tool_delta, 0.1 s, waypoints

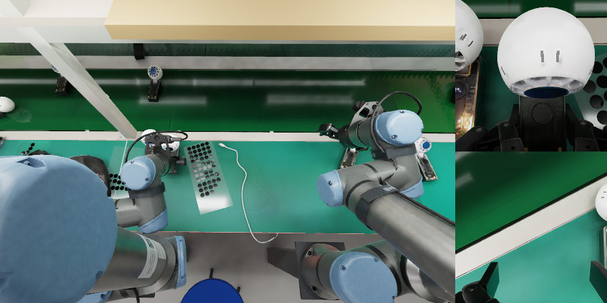R 374 658 335, 5 92 38, 89 14 -43, 88. L -214 737 292, 1 88 48, 100 0 -1, 44. Camera 764, 0 92 40, 100 0 0

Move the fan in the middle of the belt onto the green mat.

R477596492483501501501 L500500500500500500460
